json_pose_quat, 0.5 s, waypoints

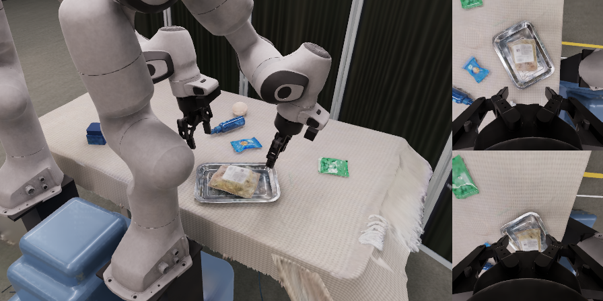R 342 -395 142, -2 22 -98, -100 -8 0, 85. L 301 -164 143, 2 -20 -98, -100 -8 0, 85. Camera -423 -709 747, 69 43 -58, 53 -85 0
{"right": {"position": [0.342, -0.395, 0.142], "rotation": [0.073, -0.730, 0.675, 0.081], "gripper": 0.085}, "left": {"position": [0.301, -0.164, 0.143], "rotation": [0.069, 0.730, -0.676, 0.077], "gripper": 0.085}}

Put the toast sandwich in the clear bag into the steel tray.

{"right": {"position": [0.344, -0.407, 0.144], "rotation": [0.070, -0.726, 0.680, 0.076]}, "left": {"position": [0.300, -0.158, 0.141], "rotation": [0.071, 0.727, -0.679, 0.073]}}
